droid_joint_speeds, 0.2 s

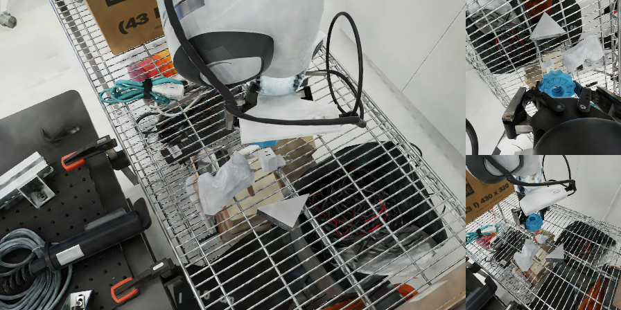R joints 20 37 -18 -111 20 145 -82, 621 16 109, 1 -1 -100, -95 31 -1, 82. Camera 425 -248 703, 18 37 -91, 90 -44 0

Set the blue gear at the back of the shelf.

[-0.12, 0.34, -0.02, 0.63, -0.01, -0.30, 0.15, 0.53]
